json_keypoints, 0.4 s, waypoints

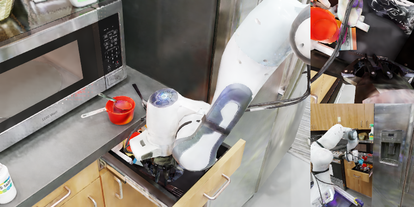R 598 144 -123, 6 -6 -100, -90 -43 -3, 28. Camera 101 603 720, 59 -51 -63, -66 -75 0
{"arm": {"points": [590.2, 151.2, -3.3, 619.3, 154.3, -122.1, 575.9, 133.5, -123.5]}}

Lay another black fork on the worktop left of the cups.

{"arm": {"points": [575.3, 123.6, -19.7, 599.3, 130.9, -139.5, 560.5, 102.0, -139.3]}}
